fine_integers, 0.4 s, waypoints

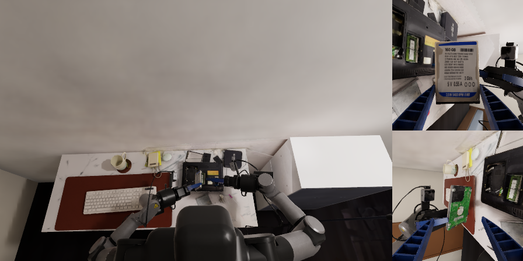R 335 -88 210, 22 91 -35, 9 -37 -92, 78. L 313 -10 181, 37 -84 -40, 3 -42 91, 70. Camera 53 -17 1366, 46 0 -89, -3 -100 -2
33468,-8842,20955,-19358,586,-2750,7808,31332,-977,18056,19851,2750,3618,6966

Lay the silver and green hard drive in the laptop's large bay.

35932,-10543,19522,-23655,-109,-5161,6364,34608,142,14367,24104,1580,3752,5196
